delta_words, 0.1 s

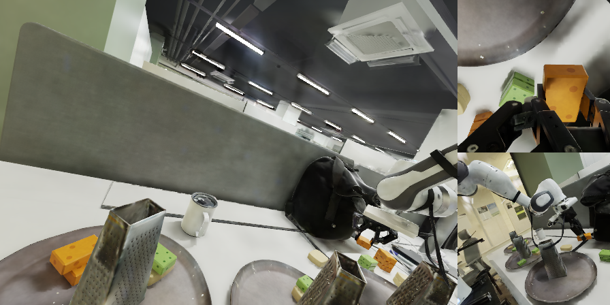R 649 234 633, 17 96 22, -81 1 58, 41. Camera 346, 6 16 99, 93 -36 0

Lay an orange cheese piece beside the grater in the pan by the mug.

R left 34 up 8 near 28 tipaway 1 cw 4 close 41
